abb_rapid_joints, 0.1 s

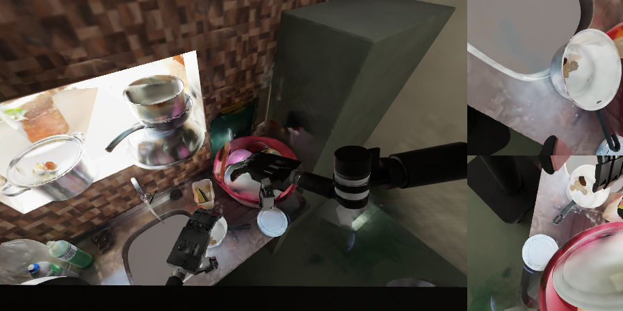R joints -11 78 -16 -101 4 44 88, 476 -89 394, -29 78 -55, 82 -9 -56, 117, tips -37 85 167, 69 210 227, 67 239 202, 66 258 170. L joints 93 95 128 67 131 -29 50, 370 109 159, 24 -88 -41, -84 -40 37, 122, tips -34 -91 164, 70 -223 214, 66 -250 189, 62 -267 155. Torso joints 294. Base. Camera 113 -1 1035, 66 1 -75, 1 -100 -1
T_ROB_R: MoveAbsJ [-10.9,78.4,-15.8,-100.6,3.6,44.0,87.7], vmax, fine, tool0;
T_ROB_R: g_MoveTo 117.0;
T_ROB_R: Set_thumb [-36.7,84.5,167.4];
T_ROB_R: Set_index [69.0,210.4,226.9];
T_ROB_R: Set_middle [66.8,238.7,202.5];
T_ROB_R: Set_ring [66.0,257.8,170.0];
T_ROB_L: MoveAbsJ [92.9,95.0,128.0,66.6,130.7,-29.4,50.0], vmax, fine, tool0;
T_ROB_L: g_MoveTo 122.0;
T_ROB_L: Set_thumb [-34.2,-91.2,163.9];
T_ROB_L: Set_index [70.0,-223.2,214.2];
T_ROB_L: Set_middle [65.5,-250.1,188.6];
T_ROB_L: Set_ring [61.7,-267.1,155.2];
Set_torso [293.9];
Set_base [0.0,0.0,0.0];

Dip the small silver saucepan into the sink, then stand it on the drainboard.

T_ROB_R: Set_thumb [-37.3,84.6,166.9];
T_ROB_R: Set_index [68.7,210.4,226.9];
T_ROB_R: Set_middle [65.9,238.5,202.4];
T_ROB_R: Set_ring [65.9,257.7,170.0];
T_ROB_L: Set_thumb [-34.2,-91.1,164.0];
T_ROB_L: Set_index [69.6,-223.1,214.2];
T_ROB_L: Set_middle [64.8,-250.0,188.6];
Set_base [8.8,3.3,-0.7];
